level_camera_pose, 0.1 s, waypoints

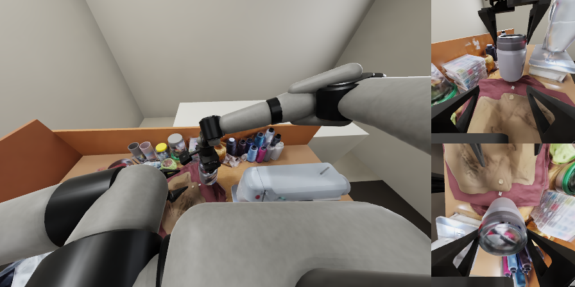R -36 456 312, -2 100 -1, -41 0 91, 83. L -156 511 268, 82 19 54, 53 8 -84, 90. Base. Camera 653, 0 72 70, 100 0 0
R491614328498600499459500591083 L461628317582519554553508416090 B500500500

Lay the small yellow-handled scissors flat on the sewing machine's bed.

R495616330497600500459499591043 L452627319586534538538509408090
